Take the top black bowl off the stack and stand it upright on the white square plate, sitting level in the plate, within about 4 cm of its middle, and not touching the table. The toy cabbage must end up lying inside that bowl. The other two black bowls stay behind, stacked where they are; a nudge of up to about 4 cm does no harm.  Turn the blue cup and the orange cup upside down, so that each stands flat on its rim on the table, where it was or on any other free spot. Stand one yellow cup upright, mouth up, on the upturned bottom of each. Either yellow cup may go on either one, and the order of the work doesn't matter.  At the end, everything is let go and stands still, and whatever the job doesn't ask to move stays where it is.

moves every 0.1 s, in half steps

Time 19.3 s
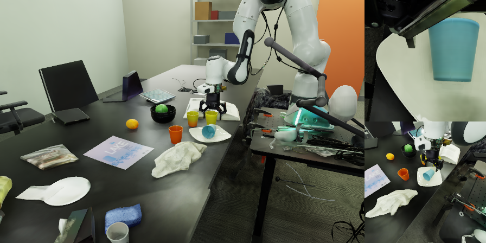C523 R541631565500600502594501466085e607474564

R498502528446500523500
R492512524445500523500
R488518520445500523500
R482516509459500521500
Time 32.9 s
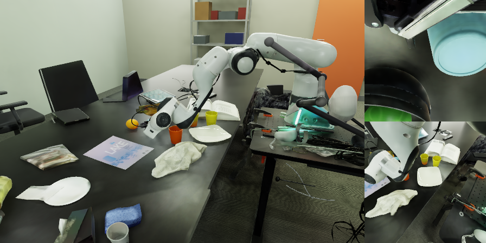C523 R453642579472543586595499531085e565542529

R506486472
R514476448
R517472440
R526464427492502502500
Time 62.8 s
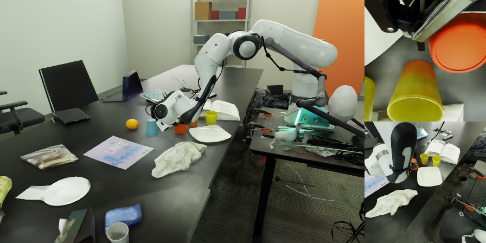C523 R497642585526550582595500469068e566525528

R502500499499500498520
R501498497499500498514
R501498497499500498506
hold
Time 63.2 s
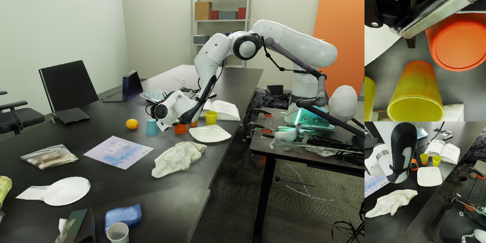C523 R497642585526550582595500469085e566525528

hold
hold
hold
hold
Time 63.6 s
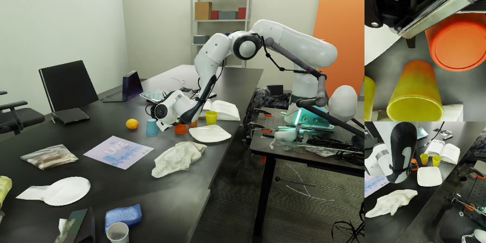C523 R497642584526551582595499470085e566524528

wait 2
R495482471
R484464441
R482442429494508505500
R480428425486516512500
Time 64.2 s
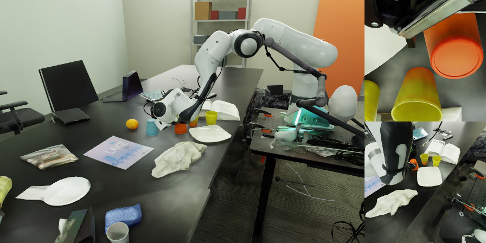C523 R495638577526553581595500469085e566522527

R494438467477524516500
R513454512470530520500
R530474550464534523500
R536492567461536524500
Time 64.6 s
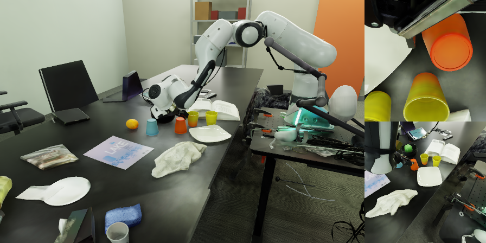C523 R495630577531566568590504456085e569512532

R539498568460536527500
R537498560460536527500
R534494550460534527500
R531492545460532527500
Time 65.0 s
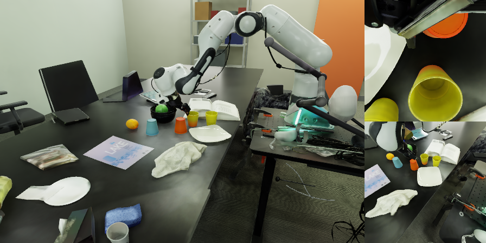C523 R499629588532580550581504441085e573504544

R531490545460532527500
R531490547462532526500
R532490549462532526500
R529492548462532526500
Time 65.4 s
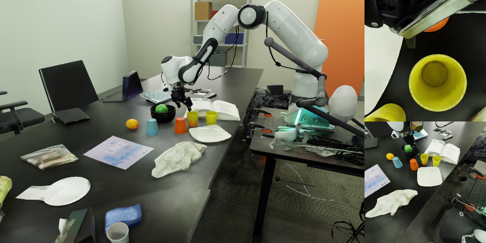C523 R503627597528592528569501428085e580497556

R527492549460532527500
R524492548462532526500
R517496534472524521500
R512498528478520518500
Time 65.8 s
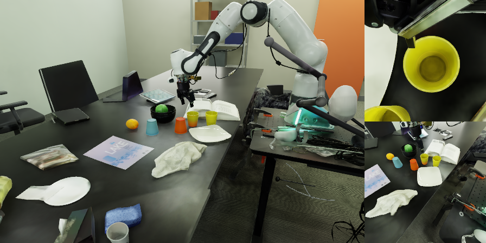C523 R508625606518598505556494417085e588493567

R507502519481518516500
R505502515480516514500
R506502517482516513500
R504502516488512511500
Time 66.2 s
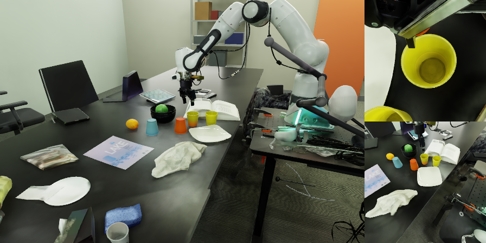C523 R510624609512599495550490414085e592492572

R502510513491508509500
R501516506492506506500
R500520504492506506500
R500524504492508506500
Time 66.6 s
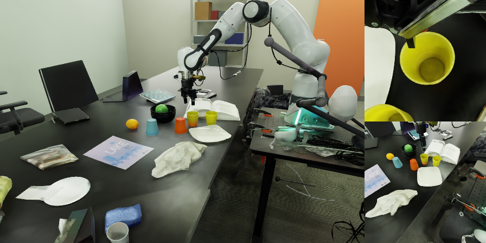C523 R511624610510599491548488413085e594492574

R499526507492506506500
R497524508494506505500
R495522507496504504500
R491522505
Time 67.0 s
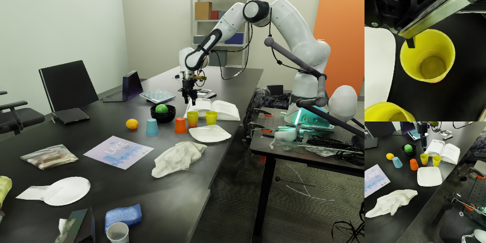C523 R512625611508599489546486412085e594492575

R488520504
R488520504
R489520505
R492520506
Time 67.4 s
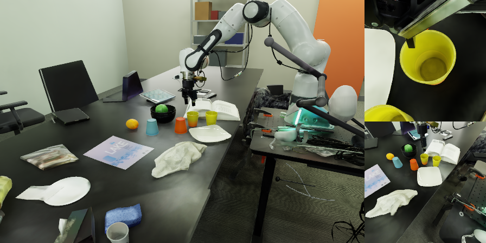C523 R511626610508599488546486412085e594493575

R493514508
R493508508
R495500507
R496498504
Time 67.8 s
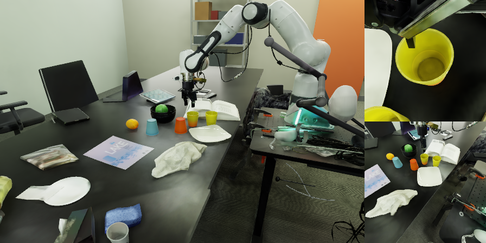C523 R510628611506599488545486412085e594494576

R499496503
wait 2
R504500498
R504500498
R503500496
R503500496
